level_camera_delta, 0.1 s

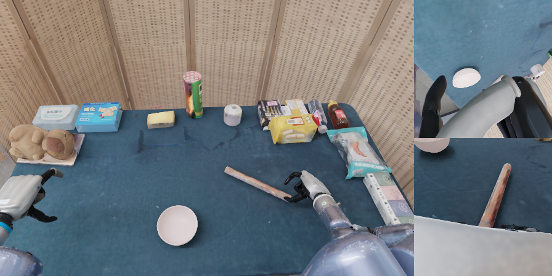R 261 801 461, -80 58 17, 18 -4 98, 48, tips -27 95 116, -49 136 134, -43 84 83, -61 79 76, -73 80 61. L -396 646 350, 55 78 30, -4 -34 94, 99, tips 21 74 137, 30 162 139, 29 76 82, 46 81 73, 59 83 56. Camera 851, 0 76 65, 100 0 0

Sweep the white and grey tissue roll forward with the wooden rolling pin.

R508503496500500501499t500501499i500500500
